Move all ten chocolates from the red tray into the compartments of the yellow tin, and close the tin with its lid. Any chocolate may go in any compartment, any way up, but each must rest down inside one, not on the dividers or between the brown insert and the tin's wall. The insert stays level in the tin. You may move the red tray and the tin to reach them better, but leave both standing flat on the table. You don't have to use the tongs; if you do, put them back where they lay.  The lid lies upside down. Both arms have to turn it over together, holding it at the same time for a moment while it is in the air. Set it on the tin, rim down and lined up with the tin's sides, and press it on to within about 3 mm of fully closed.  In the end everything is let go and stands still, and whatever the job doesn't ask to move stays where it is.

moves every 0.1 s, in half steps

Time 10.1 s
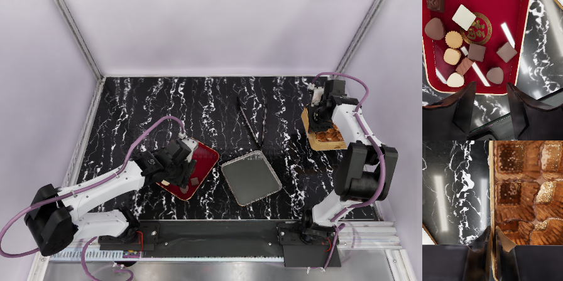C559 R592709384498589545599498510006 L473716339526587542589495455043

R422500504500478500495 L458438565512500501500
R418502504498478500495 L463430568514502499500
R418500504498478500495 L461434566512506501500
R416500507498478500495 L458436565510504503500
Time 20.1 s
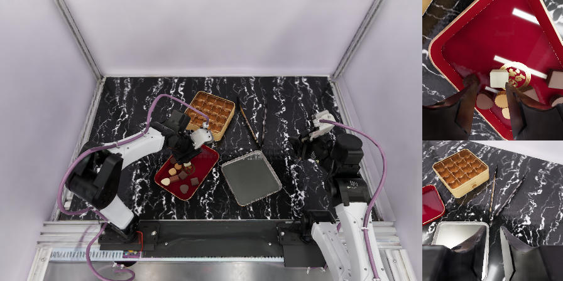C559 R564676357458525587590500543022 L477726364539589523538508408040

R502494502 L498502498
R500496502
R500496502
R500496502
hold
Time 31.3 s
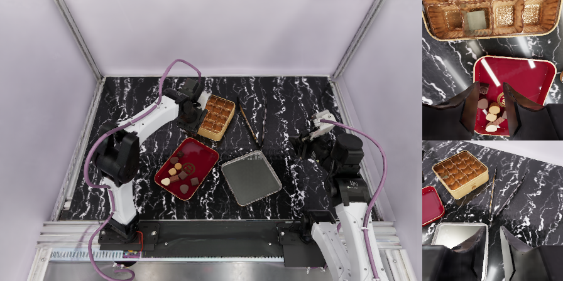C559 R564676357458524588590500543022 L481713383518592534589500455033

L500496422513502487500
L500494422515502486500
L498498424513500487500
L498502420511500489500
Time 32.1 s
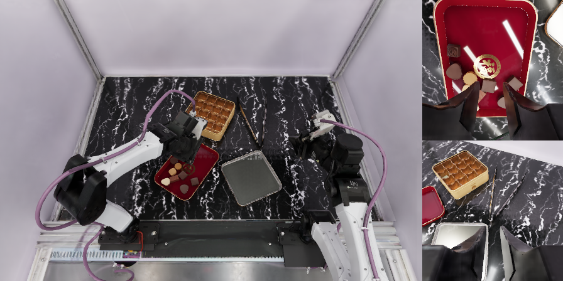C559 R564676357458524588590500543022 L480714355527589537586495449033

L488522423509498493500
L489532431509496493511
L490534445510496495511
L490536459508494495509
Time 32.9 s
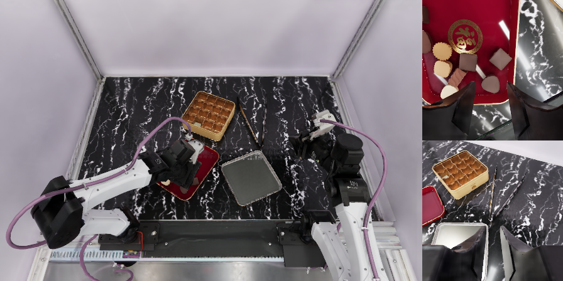C559 R564676357458524588590500543022 L478721338531587539585494447044

L493522489508494497500
L493522491508494497500
L493522491508496497500
L491518495506496497500
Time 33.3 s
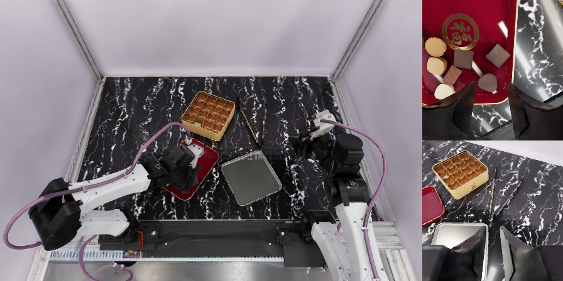C559 R564676357458524588590500543022 L478723336531587539585494447044

L492518499504496500500
L492518501504494500500
L492518501504494502500
L490518501
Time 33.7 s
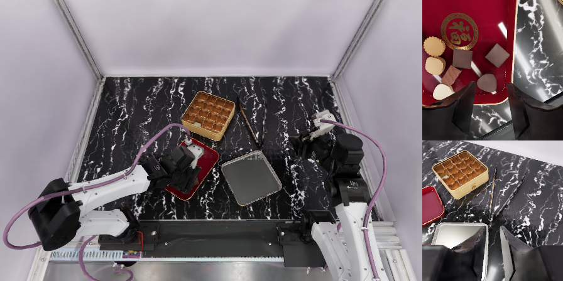C559 R564676357458524588590500543022 L478724336531586540585493447044

L490518501
L488518501
L490518501
L490518501
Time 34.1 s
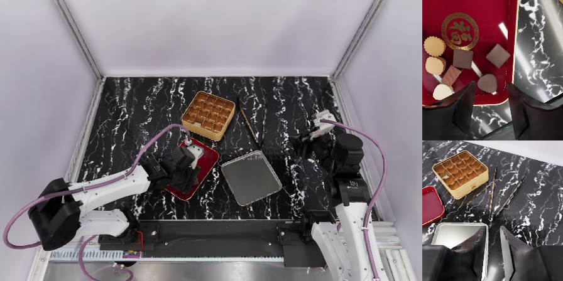C559 R564676357458524588590500543022 L478724336531586540585494448044

L490514501
L494508501
hold
hold
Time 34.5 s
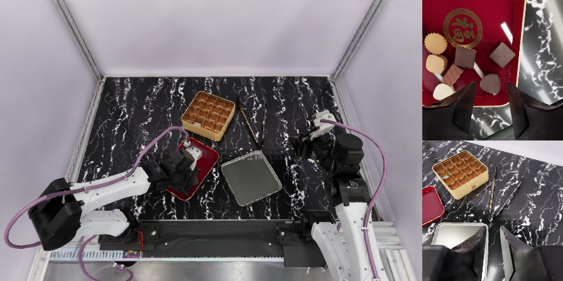C559 R564676357458524588590500543022 L477726336529586542586495449044

hold
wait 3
L497510492496502502500
L495522486493504507500
L492530483489504511500
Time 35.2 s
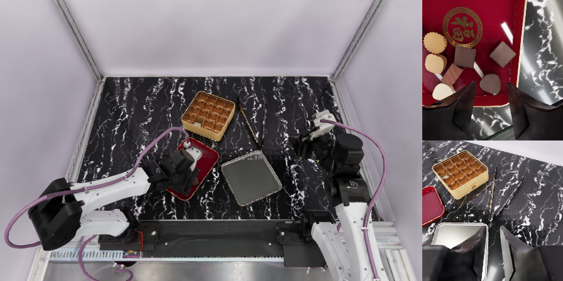C559 R564676357458524588590500543022 L476727335529587541586496449044

L490536485487504513500
L488540485486502516500
L486540485486502516500
L489528489489502511500
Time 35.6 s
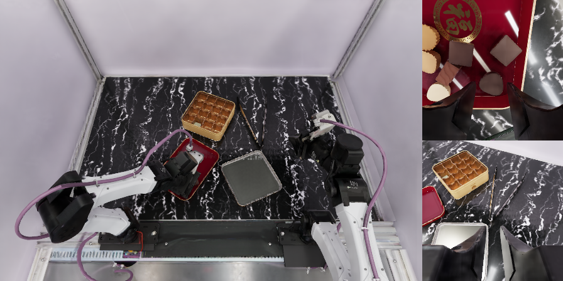C559 R564676357458524588590500543022 L475732334523591536586499449044

L493516493492500505500
L498506496
L498504496
L498504496
L498504496
L498504496496502502494
L498504496496502502494
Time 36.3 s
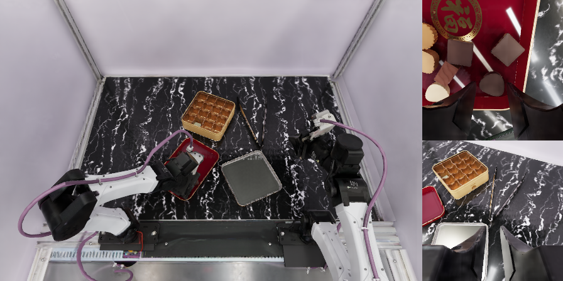C559 R564676357458524588590500543022 L474733333521591535586499449041

L500504496496502500488
L500502498498502500488
L500500498498502500488
L500500498500500500488
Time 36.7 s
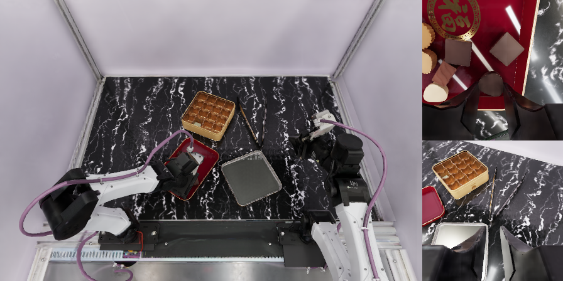C559 R564676357458524588590500543022 L475734333522592534586499448031

L500500500500500500494
L498500500500500502494
L500480500500500500494
L502458502502500498504
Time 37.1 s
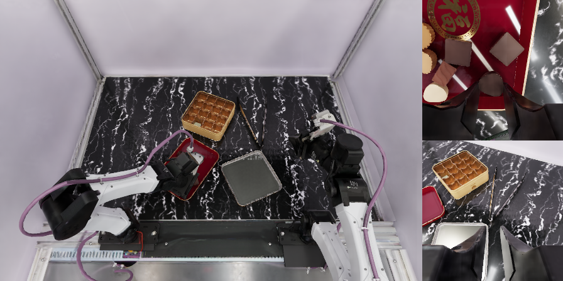C559 R564676357458524588590500543022 L474734333521592533586499448031

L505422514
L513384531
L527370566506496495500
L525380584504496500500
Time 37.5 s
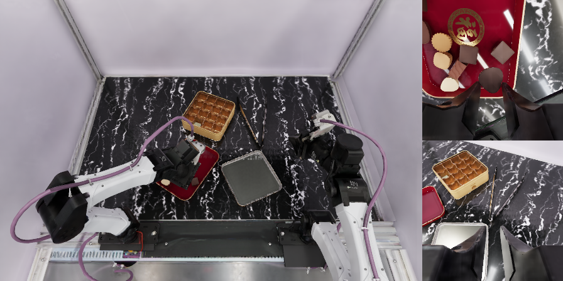C559 R564676357458524588590500543022 L478719339523591535586497450028

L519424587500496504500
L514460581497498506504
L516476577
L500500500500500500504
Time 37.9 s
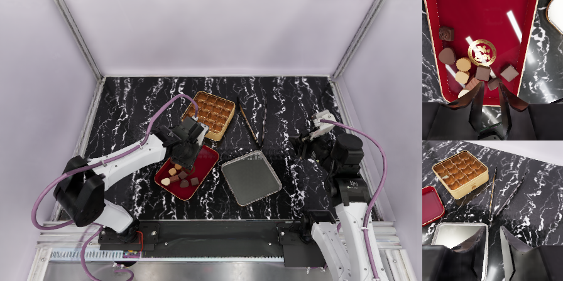C559 R564676357458524588590500543022 L480714351519592534588499453020

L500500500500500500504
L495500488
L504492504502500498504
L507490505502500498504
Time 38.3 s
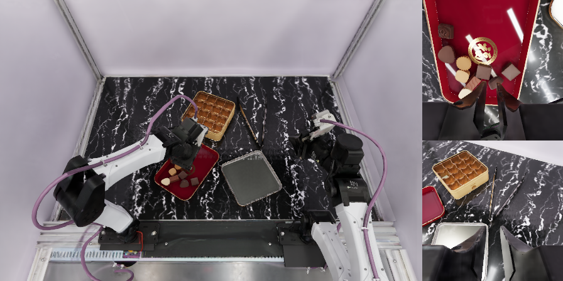C559 R564676357458524588590500543022 L479715349518593533588499453013

L507490505
L507492505504498498504
L507492505504498498504
L505492506
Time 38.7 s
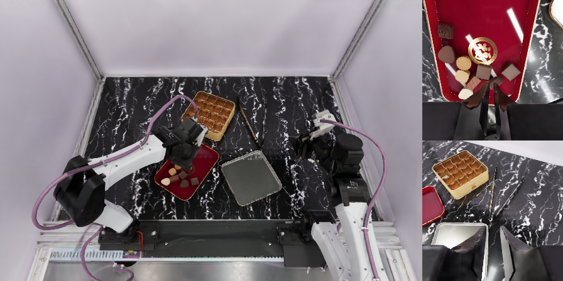C559 R564676357458524588590500543022 L479715349518593533588499453005

L505492506502498498504
L505492506
L505492506502498498504
L505492506502498498504
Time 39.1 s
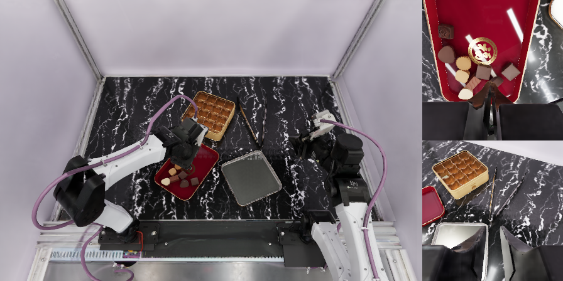C559 R564676357458524588590500543022 L479715350519592533588499453000

L505492506
L502494504
hold
hold
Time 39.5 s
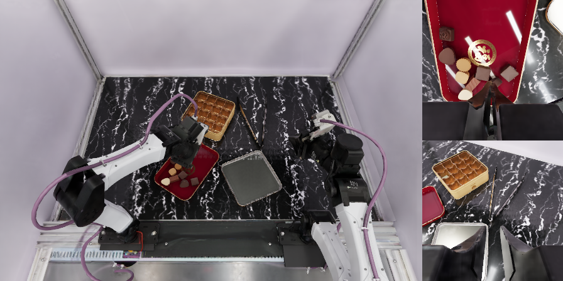C559 R564676357458524588590500543022 L480714350519592534588499453000

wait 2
L502498498504508500518
L504494498506514497518
L507500493508526497519
L511506491510540497505
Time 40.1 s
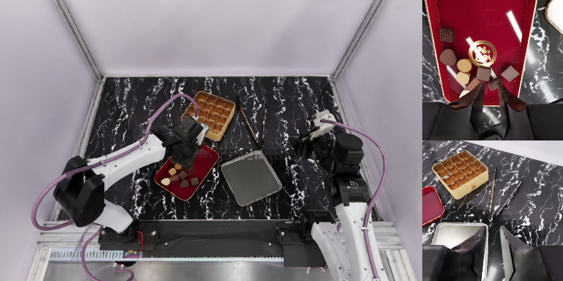C559 R564676357458524588590500543022 L480714351521591535587499450020

L515514486512550497507
L514526478512558499500
L515532474510562501506
L517532474512564499500
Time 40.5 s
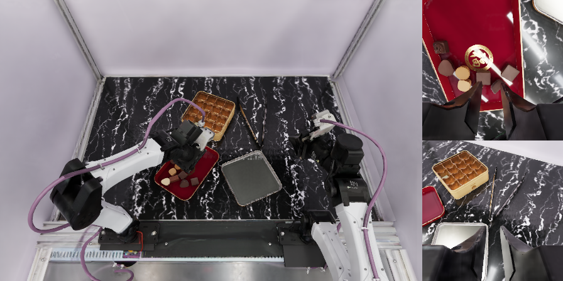C559 R564676357458524588590500543022 L481716349528590533574502432027

L520534478510566499507
L518536476510562499505
L514530480506552499500
L514530478508552499500
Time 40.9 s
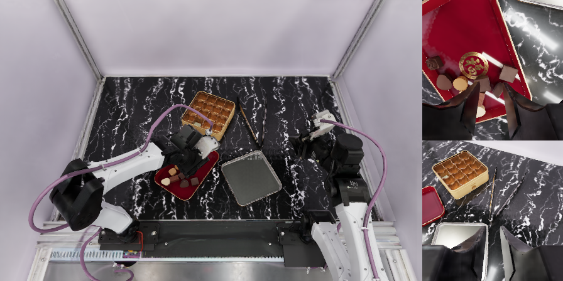C559 R564676357458524588590500543022 L483719347535589528556504417032

L514530478508550499500
L512530477506546499500
L511530475504544500508
L512528477506546497508
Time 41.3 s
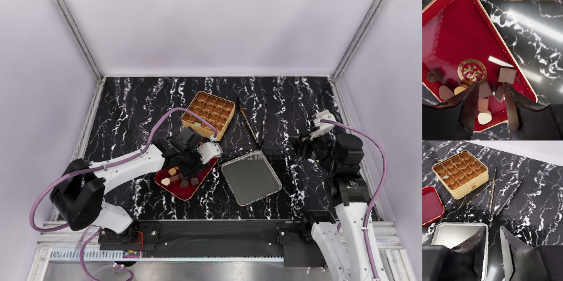C559 R564676357458524588590500543022 L485721346540588525540507409037

L510530477504544498506
L509530475504540500500
L510526477502536500500
L508524479502528500500
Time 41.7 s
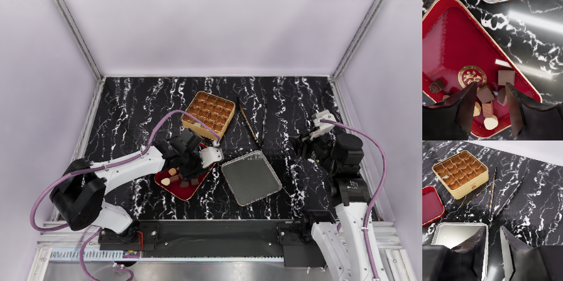C559 R564676357458524588590500543022 L486722346544587522527510404040

L502526478498522500500
L500526478498516500500
L498526478496512500500
L498524480496510500500
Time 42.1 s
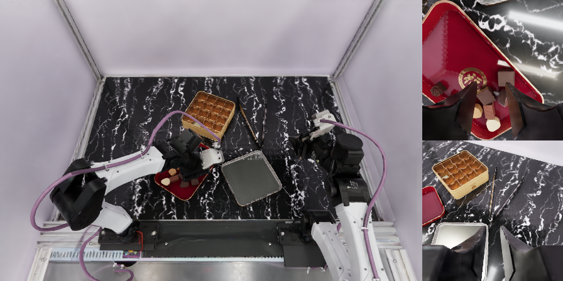C559 R564676357458524588590500543022 L486722345545587521524511403040

L498522480496510500500
L498520482496510500500
L501512488498506500500
L504504496
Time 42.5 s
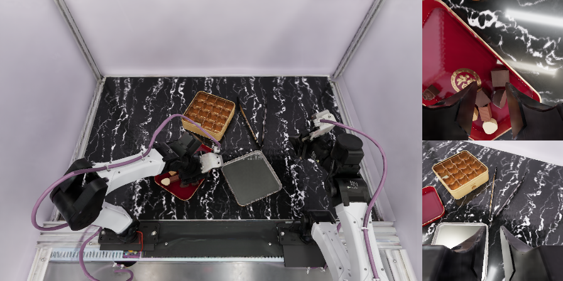C559 R564676357458524588590500543022 L486725343545588517520509402040

hold
hold
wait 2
L498496496502500498500
L497490490504502498500
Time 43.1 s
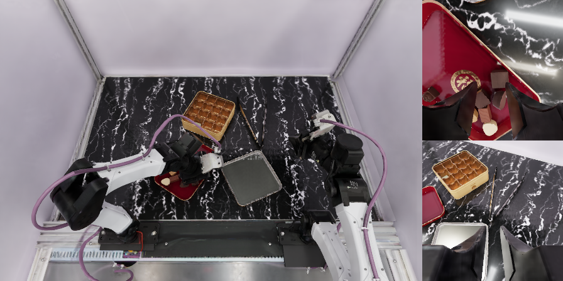C559 R564676357458524588590500543022 L486725343545588517519509402040

L493508489498502502500
L493522487493502507500
L491532489489500509500
L487542487487500513500
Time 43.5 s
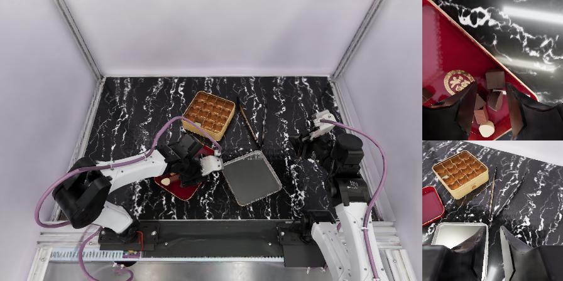C559 R564676357458524588590500543022 L485728341543589514518507402040

L487540487487500513500
L487536487487500511500
L489524493493500509500
L494512497496498504500
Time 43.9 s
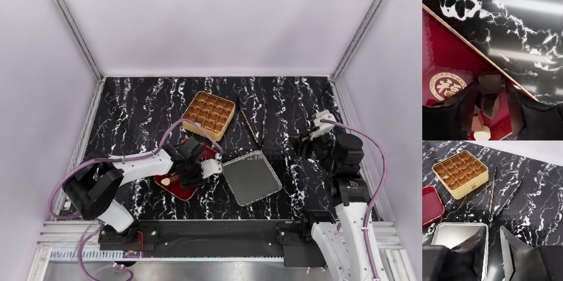C559 R564676357458524588590500543022 L484734340538592509518502402040

L496502500
L496498500
L496500498
L496500498
L494500499498498502494
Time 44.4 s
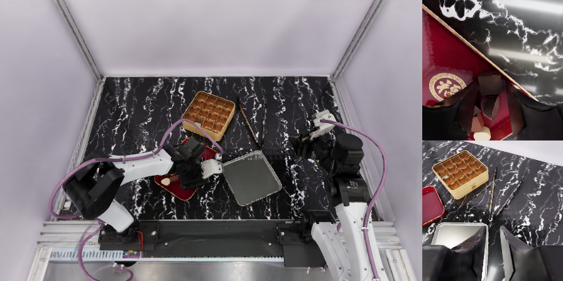C559 R564676357458524588590500543022 L484734340538592509518502402039

L496498498498498502494
L496498500500498502488
L496498500500500502488
L496498498498500502488
